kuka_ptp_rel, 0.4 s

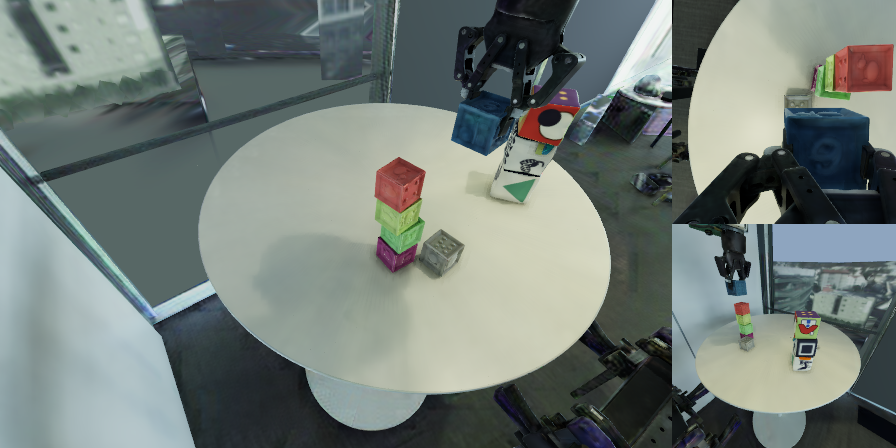R joints 1 -4 2 -120 13 114 83, 522 68 305, -3 20 -98, 99 14 0, 49. Camera 294 433 518, 59 -35 -72, -53 -85 -2

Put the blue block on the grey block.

PTP_REL {A1 0.10, A2 7.48, A3 0.20, A4 -7.73, A5 2.69, A6 14.82, A7 -4.52}
GRIP(8.1)
